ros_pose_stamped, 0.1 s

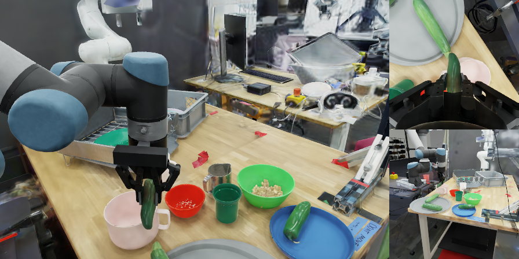R 382 -111 146, -8 8 -99, -76 64 11, 26. Camera 180 -547 521, 55 72 -42, 77 -63 -5
pose: {position: {x: 0.3822, y: -0.1106, z: 0.1456}, orientation: {x: 0.418, y: -0.907, z: -0.053, w: 0.019}}
gripper: {position: 0.0263}

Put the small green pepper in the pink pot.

pose: {position: {x: 0.3639, y: -0.0420, z: 0.1687}, orientation: {x: 0.481, y: -0.869, z: -0.070, w: -0.092}}
